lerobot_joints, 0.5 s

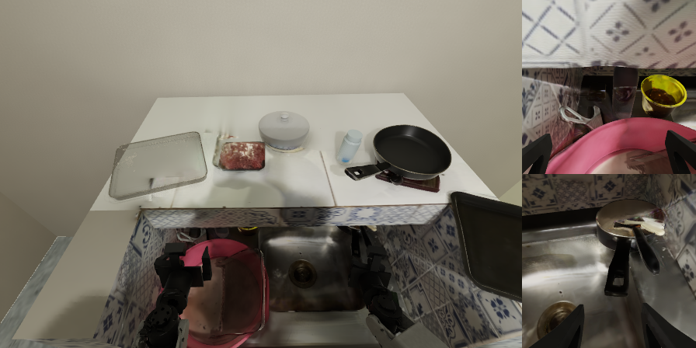R joints 21 -29 18 113 -38 -17 -39, 467 -255 315, 85 -16 -51, -19 -98 0, 45. L joints -30 3 4 -125 4 26 0, 453 256 415, 93 2 -35, 2 -100 0, 89. Torso joints -100. Base. Camera 159 60 1032, 69 0 -72, 0 -100 0
{"right_j1.pos": 20.7, "right_j2.pos": -29.1, "right_j3.pos": 17.7, "right_j4.pos": 113.1, "right_j5.pos": -37.7, "right_j6.pos": -17.5, "right_j7.pos": -38.5, "right_grip.pos": 51, "left_j1.pos": -29.9, "left_j2.pos": 3.5, "left_j3.pos": 3.5, "left_j4.pos": -124.9, "left_j5.pos": 4.5, "left_j6.pos": 25.9, "left_j7.pos": -0.2, "left_grip.pos": 99, "t1.pos": -100.0, "forward.pos": 0.0, "left.pos": 0.0, "turn_left.pos": 0.0}

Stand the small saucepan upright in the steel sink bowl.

{"right_j1.pos": 13.9, "right_j2.pos": -23.0, "right_j3.pos": 14.1, "right_j4.pos": 106.8, "right_j5.pos": -43.9, "right_j6.pos": -30.4, "right_j7.pos": -41.4, "right_grip.pos": 51, "left_j1.pos": -29.9, "left_j2.pos": 3.5, "left_j3.pos": 3.5, "left_j4.pos": -124.9, "left_j5.pos": 4.5, "left_j6.pos": 25.9, "left_j7.pos": -0.2, "left_grip.pos": 99, "t1.pos": -100.0, "forward.pos": 0.0, "left.pos": 0.1, "turn_left.pos": 0.0}
